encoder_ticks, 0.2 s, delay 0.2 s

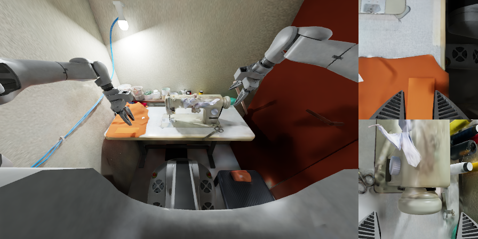R joints -10 -72 -61 -103 -1 -27 75, 382 -334 243, 45 14 -88, 89 0 45, 119. L joints -10 62 105 -75 -20 11 -77, 300 356 96, 1 -21 -98, -100 -3 0, 44. Base. Camera -233 24 544, 78 0 -63, 0 -100 0
1931,1226,1350,874,2038,1740,2906,119,1936,2755,3240,1194,1826,2175,1173,44,0,0,2048

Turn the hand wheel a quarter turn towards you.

1926,1242,1347,889,2029,1744,2884,120,1936,2755,3240,1194,1826,2175,1173,44,0,0,2048
